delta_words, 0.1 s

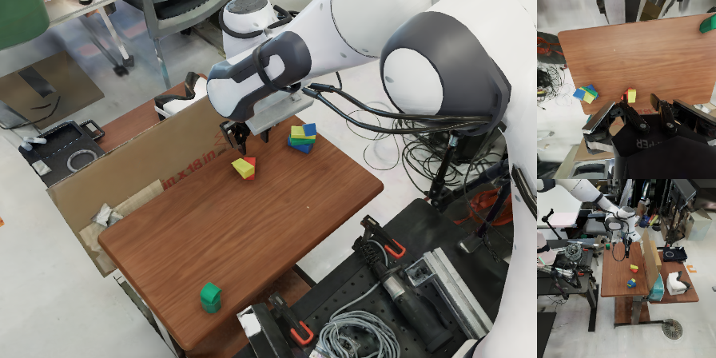R -34 811 715, 1 100 0, -80 0 -60, 55. Camera 972, 0 79 61, 100 0 0

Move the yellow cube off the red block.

R left 14 down 32 away 24 tipaway 0 open 1
